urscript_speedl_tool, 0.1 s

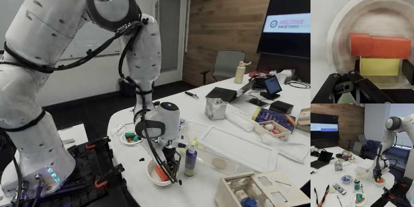R 45 609 501, -1 100 0, -54 -1 84, 69. Camera 652, -1 46 89, 100 2 0

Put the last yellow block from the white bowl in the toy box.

speedl(in_tool([0.001, 0.000, 0.005, 0.02, -0.01, 0.05]), a=5)
rq_move(173)
